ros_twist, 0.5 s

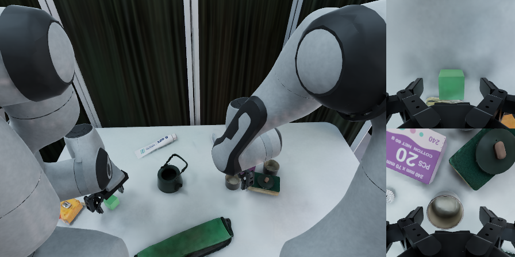R 384 -115 47, -1 -2 -100, -83 -55 2, 85. L 309 312 26, 0 0 -100, -84 54 0, 85. Camera -152 0 781, 73 4 -68, 2 -100 -3

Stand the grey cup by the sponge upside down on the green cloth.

right_twist: {linear: {x: -0.001, y: -0.001, z: -0.019}, angular: {x: 0.00, y: 0.00, z: 0.00}}
right_gripper: {position: 0.085}
left_twist: {linear: {x: 0.000, y: 0.002, z: 0.000}, angular: {x: 0.01, y: 0.00, z: -0.01}}
left_gripper: {position: 0.085}
